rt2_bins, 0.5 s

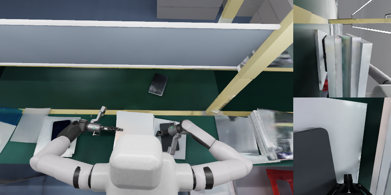R 274 -96 29, 5 56 -83, 5 83 56, 0. L 274 144 111, -14 -99 0, 0 0 100, 60. Camera -17 -6 1175, 45 -1 -89, 1 -100 1

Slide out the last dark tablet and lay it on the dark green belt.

0 125 87 128 128 128 128 255 128 128 128 128 128 128 185
